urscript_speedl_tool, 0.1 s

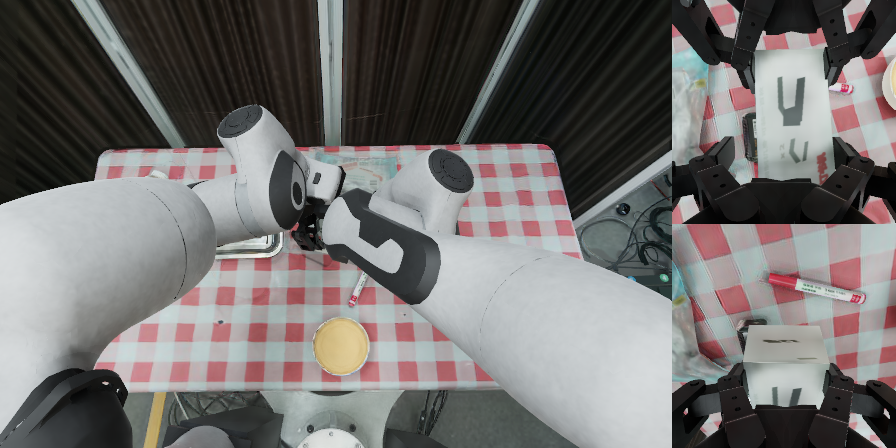R 35 748 281, -33 94 7, -22 0 -98, 57. L -28 743 305, 33 94 -9, -26 0 -96, 85. Camera 884, -1 92 38, 100 1 0

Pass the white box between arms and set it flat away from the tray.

speedl(in_tool([0.013, 0.000, -0.006, 0.00, 0.00, 0.00]), a=5) # right
rq_move(205) # right
speedl(in_tool([-0.047, -0.004, -0.061, 0.00, 0.00, 0.00]), a=5) # left
rq_move(1) # left
